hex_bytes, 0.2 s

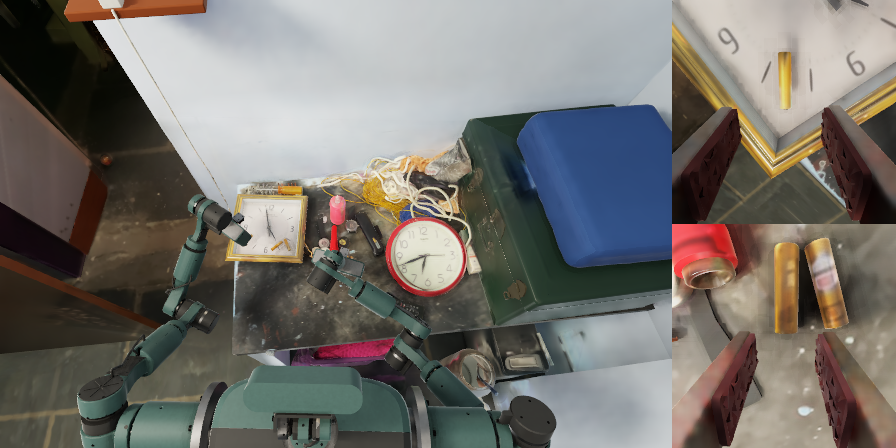R 8 1136 407, 8 97 25, 95 0 -32, 26. L -326 1061 492, 10 98 15, 80 1 -59, 37. Camera 1179, -1 89 45, 100 1 0

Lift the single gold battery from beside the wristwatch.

80A7FB89D80D803800B04800800800800800800930
